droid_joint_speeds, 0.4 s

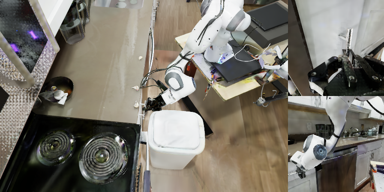R joints 36 40 -15 -109 -111 155 67, 669 206 -120, 76 -22 -62, -54 32 -78, 13. Camera 946 778 1001, -23 -50 -84, -90 43 0

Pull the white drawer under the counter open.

[0.29, -0.26, 0.23, -0.45, 0.24, -0.39, 0.08, 1.00]
